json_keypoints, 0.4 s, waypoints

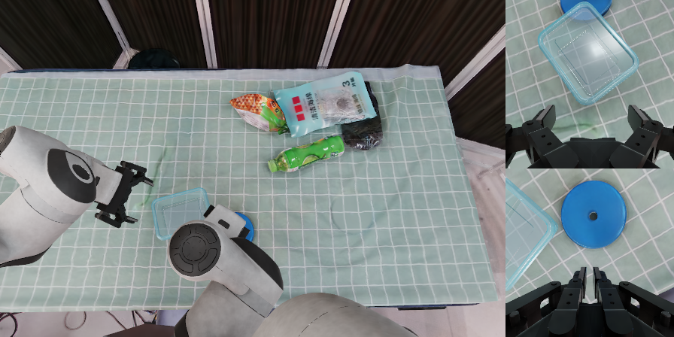R 267 75 89, 8 4 -100, -47 -88 -7, 10. L 378 263 90, 1 -39 -92, -96 27 -12, 85. Camera 192 -10 842, 37 1 -93, 8 -100 2
{"right": {"points": [256.9, 70.7, 208.3, 273.5, 88.5, 89.9, 259.6, 62.1, 87.7]}, "left": {"points": [377.0, 309.7, 200.0, 327.5, 276.9, 83.3, 427.9, 248.6, 95.9]}}

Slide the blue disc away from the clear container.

{"right": {"points": [257.8, 69.7, 165.1, 274.0, 87.6, 46.6, 260.1, 61.3, 44.4]}}
